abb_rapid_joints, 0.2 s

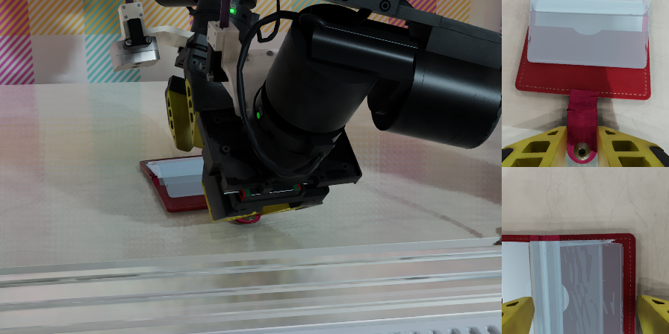R joints 42 130 99 -63 -26 -55, 259 28 30, -34 28 -90, 94 17 -30, 70. L joints -90 119 70 -54 -42 -109, 111 -3 15, 66 18 -73, 24 -97 -1, 19. Camera -373 65 197, 94 -14 -30, -14 -99 0
T_ROB_R: MoveAbsJ [42.5,129.8,98.8,-62.7,-25.6,-55.4], vmax, fine, tool0;
T_ROB_R: g_MoveTo 69.6;
T_ROB_L: MoveAbsJ [-90.2,119.5,69.9,-53.9,-42.0,-108.5], vmax, fine, tool0;
T_ROB_L: g_MoveTo 19.3;

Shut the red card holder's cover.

T_ROB_R: MoveAbsJ [42.0,131.5,99.9,-63.0,-25.7,-56.0], vmax, fine, tool0;
T_ROB_R: g_MoveTo 69.9;
T_ROB_L: MoveAbsJ [-89.3,118.3,69.4,-52.8,-39.7,-107.3], vmax, fine, tool0;
T_ROB_L: g_MoveTo 0.0;
